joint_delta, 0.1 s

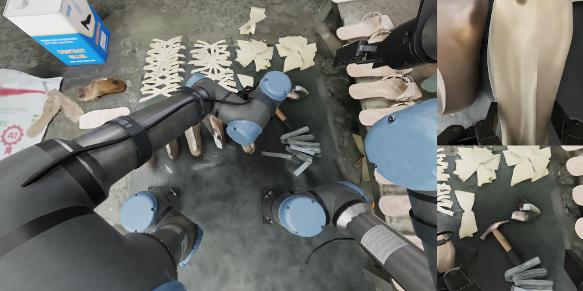R joints -73 -55 -113 -76 82 16, 379 -317 410, 46 -2 -89, -4 -100 0, 88. L joints -124 -98 -117 -61 95 -52, 313 -93 92, -4 13 -99, 30 -95 -14, 57. Camera 88 -3 751, 23 2 -97, 2 -100 -2

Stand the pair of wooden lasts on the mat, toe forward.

L499495495508500499459
